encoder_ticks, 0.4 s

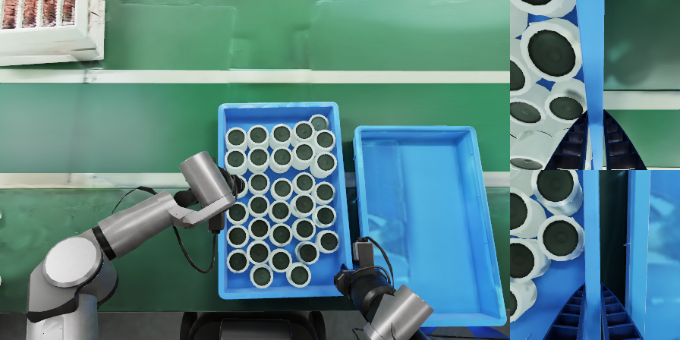R joints 6 -55 27 -136 155 -77 137, 236 -262 63, 30 0 -95, 1 -100 0, 17. L joints -73 33 -76 -70 -114 -66 31, 464 87 73, 18 0 -98, -2 100 0, 17. Camera 294 6 978, 23 -2 -97, -1 -100 2
2120,1418,2350,504,3814,1167,3607,17,1223,2426,1178,1246,749,1298,2404,17

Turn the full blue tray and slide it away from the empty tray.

2098,1409,2352,522,3789,1183,3572,0,1231,2447,1177,1219,753,1282,2365,0
